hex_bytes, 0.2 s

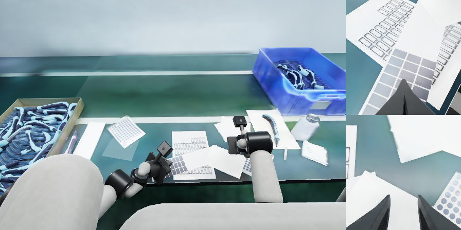R 252 594 426, -2 83 56, 100 0 4, 34. L -14 617 354, 62 59 52, 64 1 -77, 0. Base. Camera 653, 0 70 72, 100 1 0

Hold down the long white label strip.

7E86E17F38577D778B9F9800800800800800800FFF800800800
